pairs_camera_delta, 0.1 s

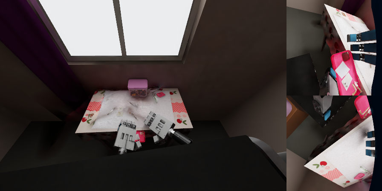R 113 255 667, 45 53 72, 24 71 -66, 141, tips -103 -34 149, -166 -203 125, -133 -217 126, -104 -235 124. L -102 287 667, -38 54 75, -34 -84 43, 63, tips -101 51 143, -115 141 143, -85 152 141, -46 146 129. Base. Head -8 49. Camera 707, 0 -66 -75

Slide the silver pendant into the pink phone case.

R: position x=+3 y=-7 z=-6 rotation rx=+0.1 ry=+0.6 rz=-0.3 grip=+1 thumb thumb_x=+0 thumb_y=+0 thumb_z=+0 index index_x=+0 index_y=-1 index_z=+0 middle middle_x=+0 middle_y=+0 middle_z=+0 | L: grip=-3 thumb thumb_x=+0 thumb_y=+0 thumb_z=+0 index index_x=+0 index_y=+0 index_z=+0 middle middle_x=+0 middle_y=+0 middle_z=+0 ring ring_x=+0 ring_y=+0 ring_z=+0 | base forward=+0 left=+0 turn_left=+0.0 | head pan=+0.1 tilt=+0.0
